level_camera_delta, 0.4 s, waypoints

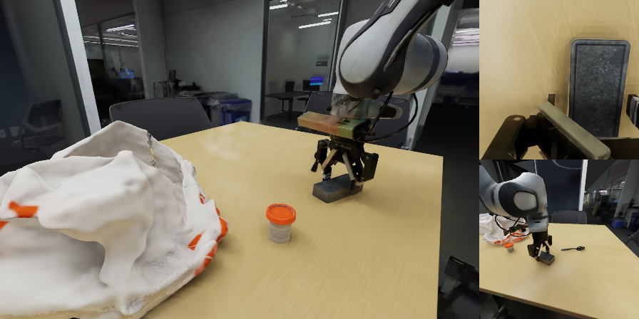R 243 262 506, 0 100 -2, -49 2 87, 75. Camera 281, 0 36 93, 100 -1 0

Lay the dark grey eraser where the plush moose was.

R500504500501500501456
